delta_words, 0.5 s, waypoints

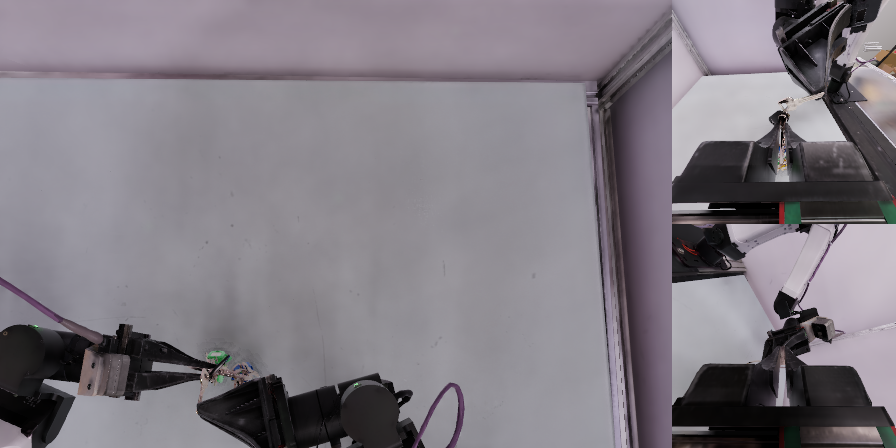R -138 763 -62, -96 0 -27, -11 -91 41, 7. L -158 821 -15, 99 0 -11, -11 -2 -99, 7. Camera 1016, 0 98 20, 100 0 0

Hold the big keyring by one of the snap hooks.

R right 0 tipaway 0 close 7 L up 1 away 1 tipaway 0 close 6
